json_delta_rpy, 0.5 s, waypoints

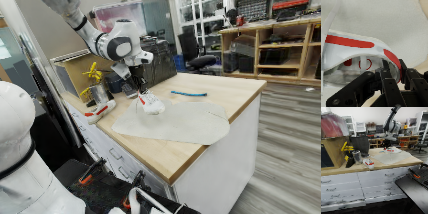R 596 112 126, 15 19 -97, 45 86 24, 19. Camera -26 -420 431, 73 51 -46, 47 -86 -21

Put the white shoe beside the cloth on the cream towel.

{"arm": {"position": {"x": 49.4, "y": -52.3, "z": -23.9}, "rotation": {"roll": 1.8, "pitch": 0.6, "yaw": -49.9}, "grip": 0.00}}
